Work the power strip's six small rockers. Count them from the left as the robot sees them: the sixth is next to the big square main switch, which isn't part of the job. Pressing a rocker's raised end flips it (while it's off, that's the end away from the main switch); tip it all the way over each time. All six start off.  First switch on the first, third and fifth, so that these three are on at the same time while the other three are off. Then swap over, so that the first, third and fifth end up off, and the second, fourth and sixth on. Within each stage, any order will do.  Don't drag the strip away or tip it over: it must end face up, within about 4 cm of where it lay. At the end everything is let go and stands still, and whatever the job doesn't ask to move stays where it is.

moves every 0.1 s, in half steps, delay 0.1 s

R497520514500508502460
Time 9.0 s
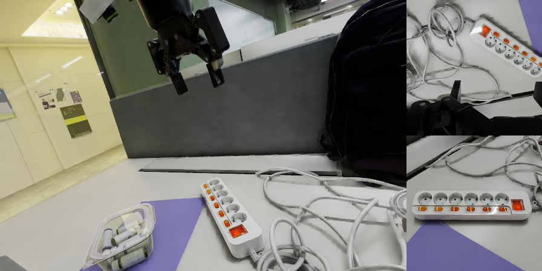C514 R499506341513598514429499571083e404404260

R494540527497514503460
R490562543497520505460
R489578557497522505460
R491584564497524505460
R493586564497526505460
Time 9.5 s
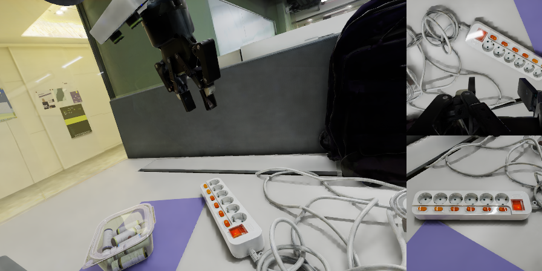C514 R496515346511599510436499577042e408405266

R495586563498526508460
R499582564499526506467
R502582562499526506477
R502584562499526506486
R502586562499526506500
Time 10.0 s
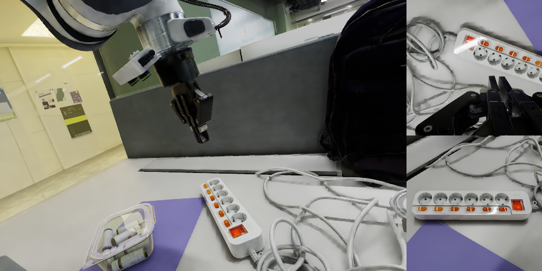C514 R493532354508600506448499586000e415407278

R502588560499526506500
R503590556496526507500
R504590554496526507500
R506592553499526506500
R506596551499526506500
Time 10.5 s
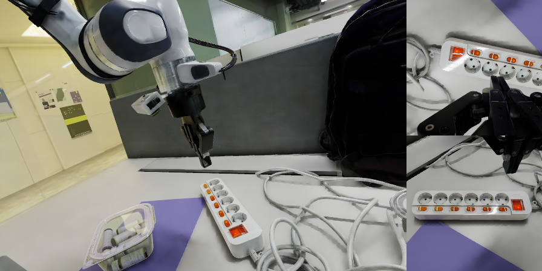C514 R491548361504600502461499592000e423413290

R505596547499526506500
R506598543499526506500
R507600539499526506500
R509582533499520504500
R510578529500514502500
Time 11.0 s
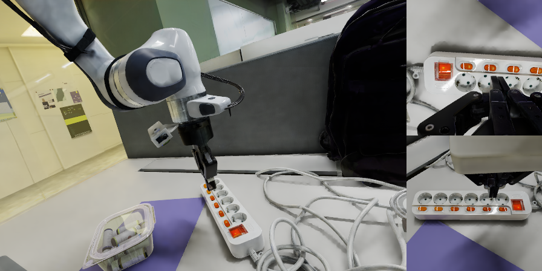C514 R490565365500600499474500597000e430421302

R510570527500508500500
R509552525502506499500
R507548522
R506542520
R506532520
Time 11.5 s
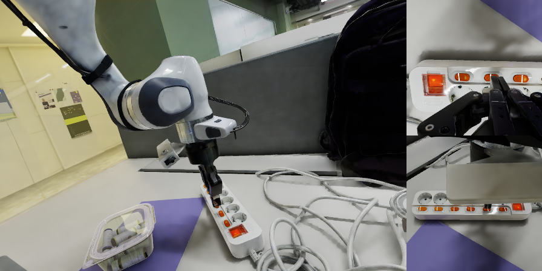C514 R491576366500600499477501597000e434427308

R506528518
R506526518
R506518518
R506518518
R506518518
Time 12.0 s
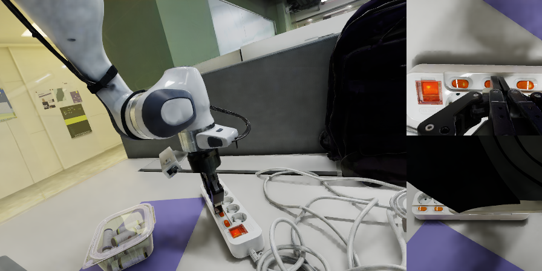C514 R491580366500600499477501597000e435430310

R507514516
R507516516
R507520516
R507522514
R507526514
R507526514
R507526514
R507526514
R507526514
R507526514
R507526514
R507526514
R507526514
R504486517
R504446519
R495456546
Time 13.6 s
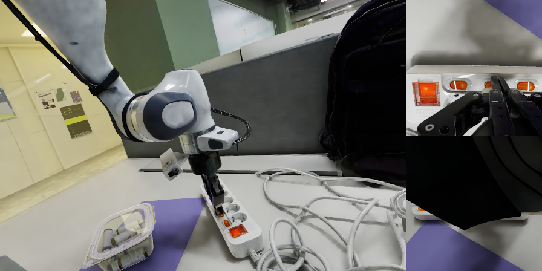C514 R491580367500600499477501597000e435430311

R483468570
R474490582
R470506592
R473518596
R477524595
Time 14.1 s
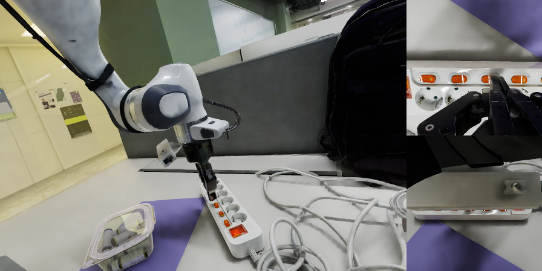C514 R487577380501600501477499597000e433431313

R487524571
R497522547
R505520524
R507516512
R506514508
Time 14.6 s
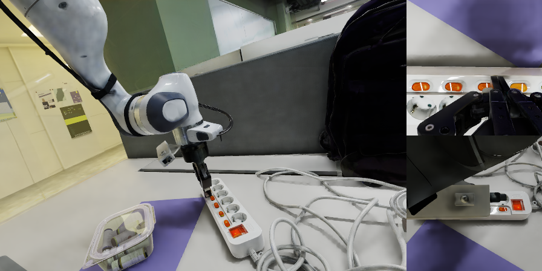C514 R485581389501600501477499597000e432436318

R504514507
R504516507
R504518507
R504482509
R504446511
R495454538
R487468563
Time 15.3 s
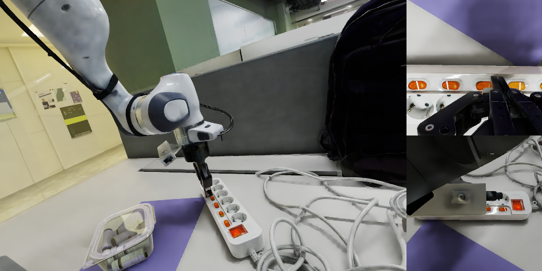C514 R485579391501600501477499597000e432437319

R479488579
R482504568
R487516565
R494520558
R499518555
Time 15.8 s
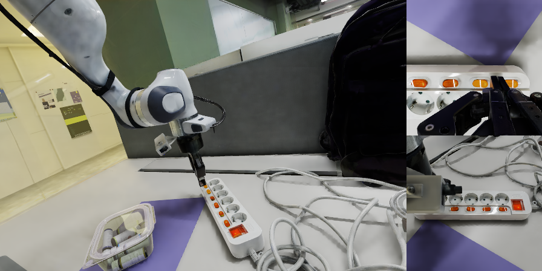C514 R481577402500600502477498597000e430439322

R500514551
R500512545
R500512533
R502512525
R505512515
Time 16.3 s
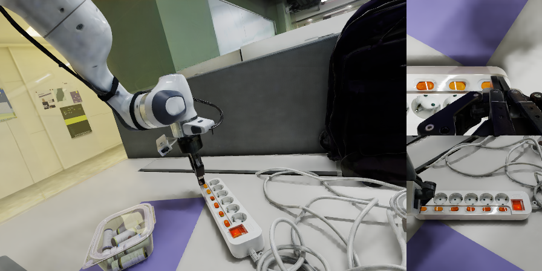C514 R480580409500600502477498597000e430444325

R504514511
R504514509
R503514507
R503516507
R503518507
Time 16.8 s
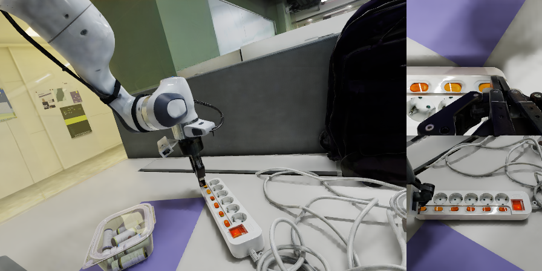C514 R480581409500600502477499597000e431445326

R503518507
R503518507
R503518507
R503518507
R503518507
R503518507
R503518507
R503518507
R503476503
R504436501
R509444480
R515460454
R512494449
R507524454
R503530470
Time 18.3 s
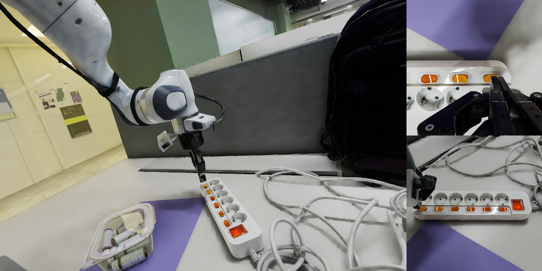C514 R482578406500600500479500598000e430443325

R503526486
R505522495
R506518499
R506518501
R506518501
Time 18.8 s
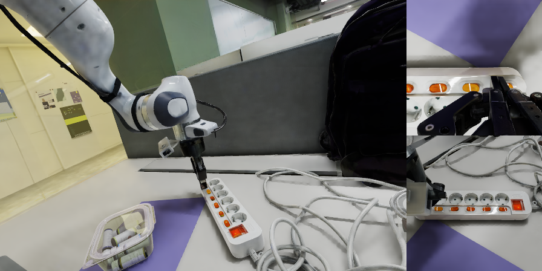C514 R482581404499600499479501598000e431443325

R506476499
R507436497
R511444478
R514460456
R510496451
R506524458
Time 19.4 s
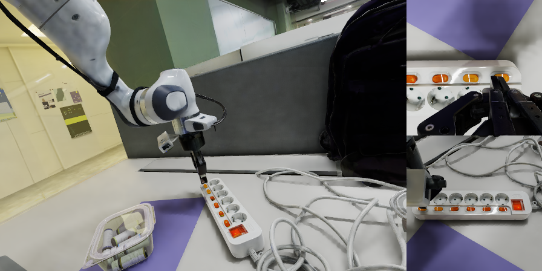C514 R483576402500600500479500598000e431441323

R502530476
R501528488
R503522497
R504518501
R504518501
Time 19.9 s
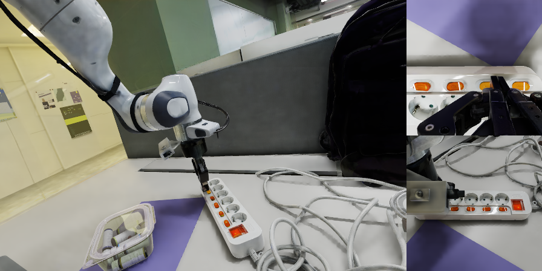C514 R483581399500600499479501598000e431441323

R503518503
R504478499
R505438497
R512436468
R518440434
R514458425
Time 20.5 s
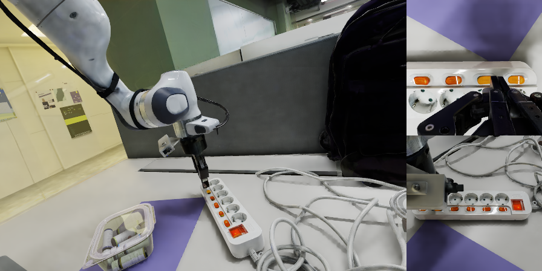C514 R485576398501600501479499598000e431439321

R513484411
R513502411
R508522432
R502534455
R499530479
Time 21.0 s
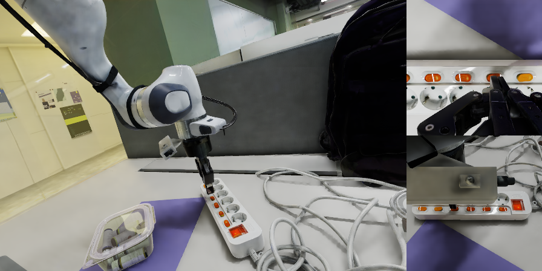C514 R487578384500600499479501598000e432434317

R497526493
R500520502
R499518504
R499518506
R499518506
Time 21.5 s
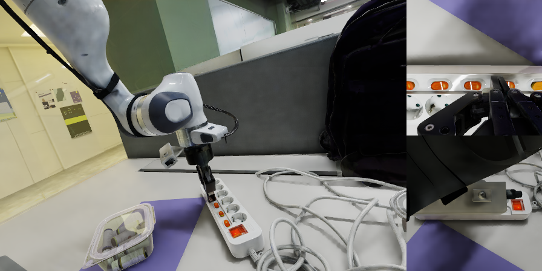C514 R487581383500600498479502598000e433435317

R499478504
R500436500
R504446482
R507460461
R503494453
R501522459
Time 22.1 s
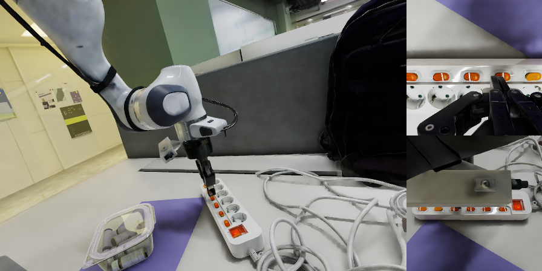C514 R488577381501600500479500598000e432433315

R499528477
R498528491
R500524500
R501520504
R501518504
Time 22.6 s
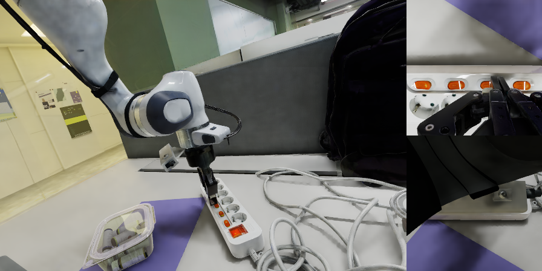C514 R488581378501600499479502598000e433433315

R501520504
R501478502
R502438499
R509436469
R515440438
R509458426
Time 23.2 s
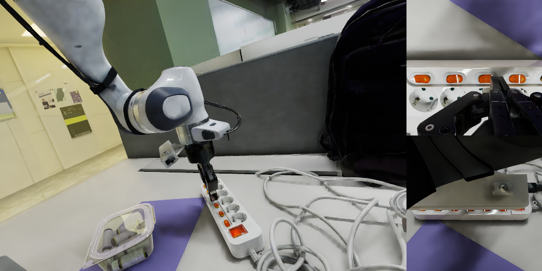C514 R490576377502600500478500598000e433431313

R508482414
R509502412
R503520435
R501534459
R498532483
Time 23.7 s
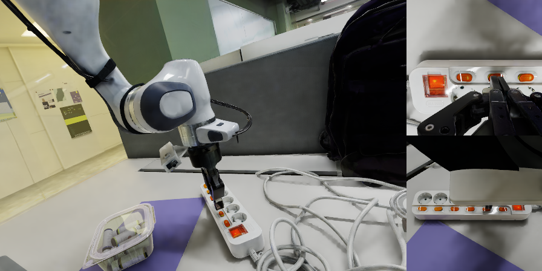C514 R492577363500600498479502598000e434428309

R499530498
R499524504
R501520504
R501518506
R503518507
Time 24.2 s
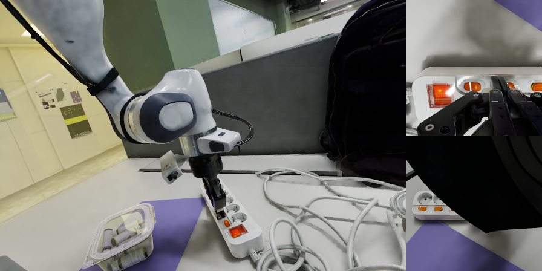C514 R492581362500600498478502598000e435429310

R503478505
R504438501
R506446483
R508458465
R502476455
R499502461
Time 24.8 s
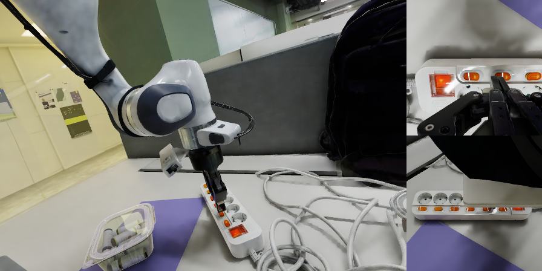C514 R493576361501600500479500598000e434427308

R498514475
R497520487
R499522496
R502524499
R502520500
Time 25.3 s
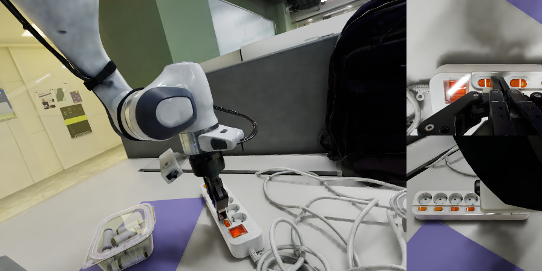C514 R493579358500600499478501598000e435427307

R503520505
R503520507
R503522505
R505518505
R505518505
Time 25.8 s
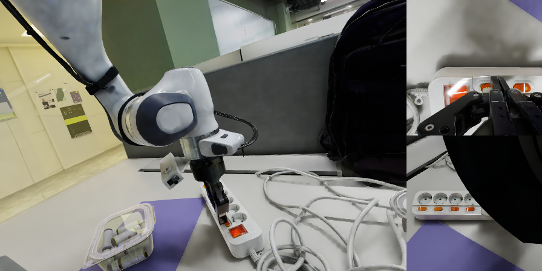C514 R492581357500600499478501598000e435427307

R505518505
R505518505
R505518505
R505518505
R505518505
R505518505
R503484507
R502452509
R496412516502500500540
R489378520501500502540
R478360522500500502540
R471358520500500502540
R470380515498500501540
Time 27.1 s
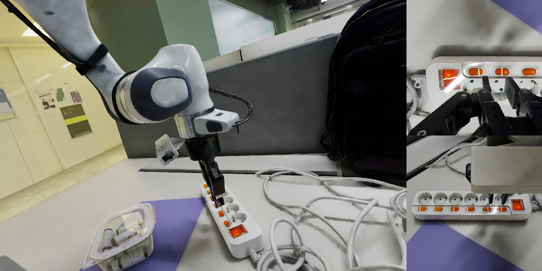C514 R492565363500600501478499597030e430422302

R469402509498502501540
R475432500496502501540
R481454495496502501536
R486472489496502501527
R491482486496502501518
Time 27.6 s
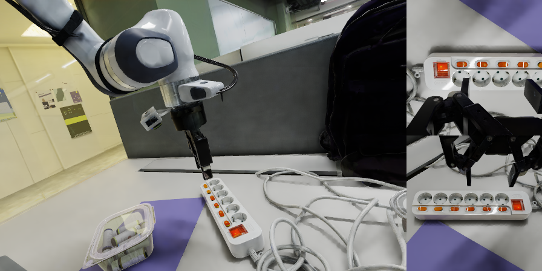C514 R488553367500600502477498597074e425416296

R493488484494502501509
R493488484
R493488486
R495488488
R494488490
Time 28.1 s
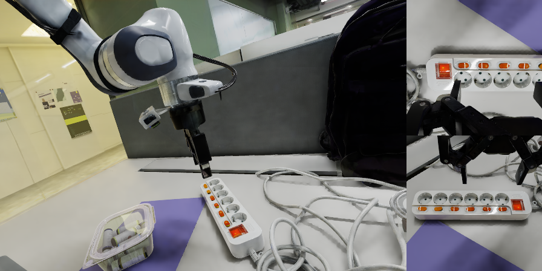C514 R488552366500600500478500597083e424415296

R496490493
R497494495
hold
hold
hold
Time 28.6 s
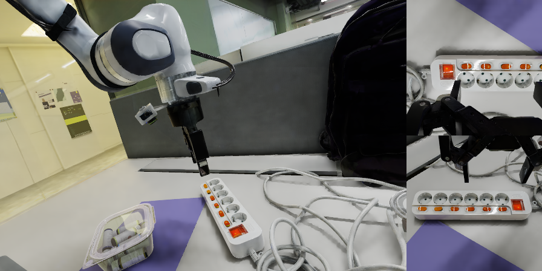C514 R487551365499600499478501598083e423415295

hold
hold
hold
hold
hold
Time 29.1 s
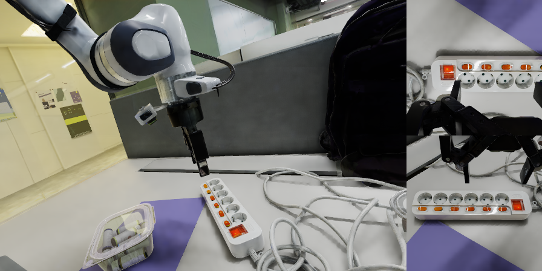C514 R487551365499600499478501598083e423415295

hold
hold
hold
hold
hold
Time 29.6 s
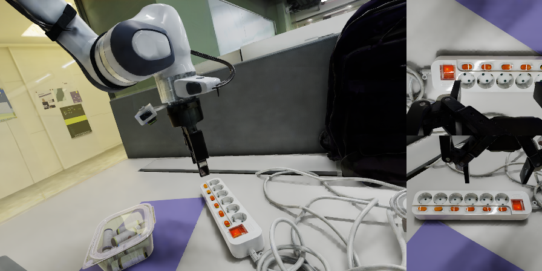C514 R487551365499600499478501598083e423415295

hold
hold
hold
hold
hold
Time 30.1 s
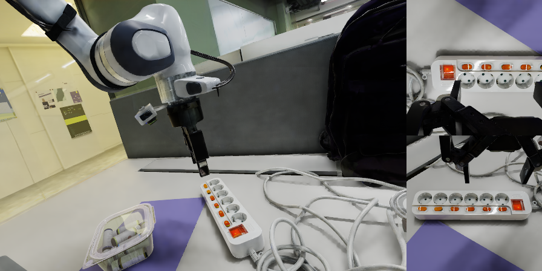C514 R487551365499600499478501598083e423415295

done
